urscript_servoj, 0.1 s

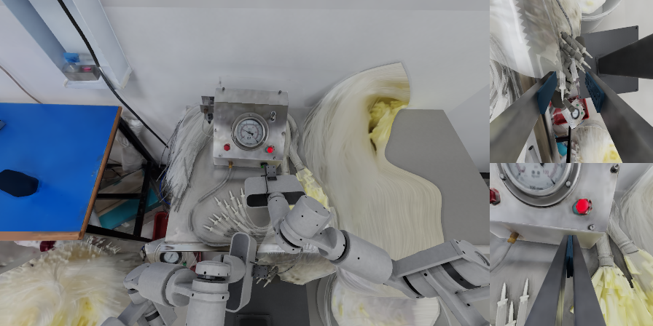R joints -15 103 24 -63 18 81 61, 627 -25 93, 78 6 -62, 8 -100 1, 0. L joints -134 -109 155 -102 -45 115 4, 315 18 24, -3 -26 -97, -99 14 0, 40. Torso joints 85. Base. Camera 343 42 715, 44 1 -90, 2 -100 0
servoj([-0.2596, 1.7917, 0.4160, -1.1028, 0.3123, 1.4208, 1.0591]) # right
rq_move(255) # right
servoj([-2.3406, -1.9067, 2.7022, -1.7812, -0.7819, 2.0021, 0.0761]) # left
rq_move(148) # left
set_torso([0.085])
set_base([0.000, 0.000, 0.0000])

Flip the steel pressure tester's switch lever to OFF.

servoj([-0.2576, 1.7837, 0.4177, -1.1007, 0.3171, 1.4058, 1.0423]) # right
rq_move(146) # left
set_base([0.000, 0.000, 0.0004])
